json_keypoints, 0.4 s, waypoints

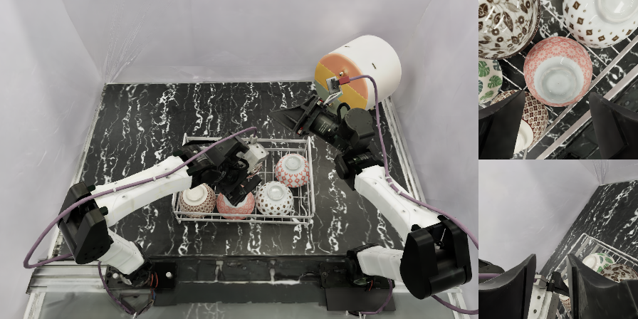R 326 -78 333, 62 77 11, 56 -35 -75, 36. L 210 34 146, 31 -40 -86, -80 -61 0, 71. Camera -194 8 960, 52 2 -85, 0 -100 -2
{"right": {"points": [251.3, -170.6, 320.1, 310.5, -68.1, 354.3, 341.8, -87.4, 312.6]}, "left": {"points": [173.6, 82.7, 249.0, 173.9, 6.5, 145.7, 246.7, 61.8, 145.5]}}

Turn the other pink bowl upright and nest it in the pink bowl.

{"right": {"points": [251.3, -170.6, 319.7, 310.4, -68.0, 353.6, 341.9, -87.5, 311.5]}, "left": {"points": [173.6, 82.9, 212.1, 174.1, 6.7, 108.8, 246.7, 61.9, 108.6]}}
